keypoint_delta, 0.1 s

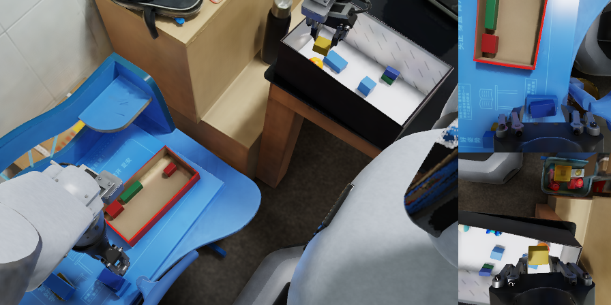R 195 718 571, 8 99 15, -87 0 49, 33. L -236 879 146, 0 99 -15, 86 -8 -51, 62. Camera 912, 0 91 41, 100 0 0

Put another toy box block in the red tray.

R500500500493500504507500496 L493500488495500500495496483
